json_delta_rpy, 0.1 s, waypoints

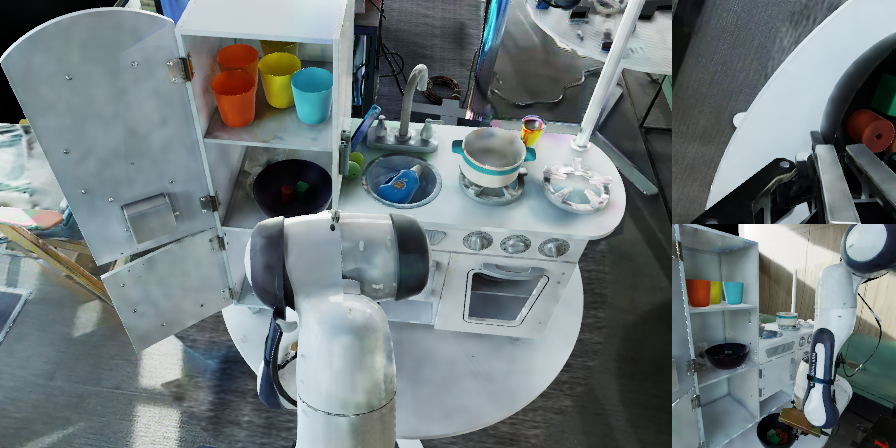R 384 93 117, 10 3 -99, 89 45 11, 6. Camera -204 -18 1320, 65 12 -75, 19 -98 1

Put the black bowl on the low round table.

{"arm": {"position": {"x": 1.8, "y": -31.1, "z": -9.0}, "rotation": {"roll": 1.4, "pitch": -0.9, "yaw": 0.1}, "grip": 0.00}}
